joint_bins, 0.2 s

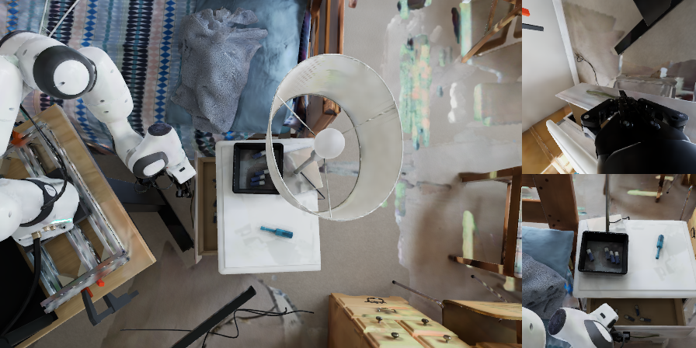R joints 34 77 -24 -130 13 180 45, 303 -151 -35, -22 -51 -83, 51 66 -54, 1. Camera 501 -345 1230, 6 9 -99, 84 -54 0

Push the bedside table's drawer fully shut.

136 141 122 136 137 136 138 1
